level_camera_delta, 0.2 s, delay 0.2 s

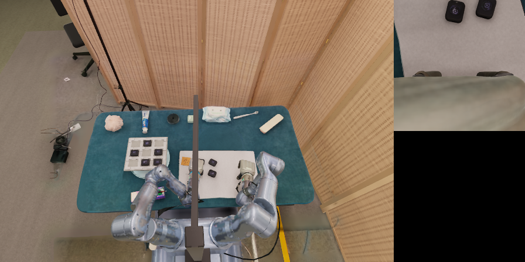R 227 1204 474, -46 88 10, 22 0 98, 54, tips -21 89 125, -35 132 145, -32 80 87, -47 77 77, -62 78 66. L -1 1252 501, 17 98 -2, 17 -1 98, 40, tips 0 88 123, 17 125 142, 24 77 98, 36 78 78, 52 78 69. Camera 1287, -1 85 53, 100 1 0

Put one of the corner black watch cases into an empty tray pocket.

R500500500500500500506t500500500i500499500 L468463503501498500482t500500500
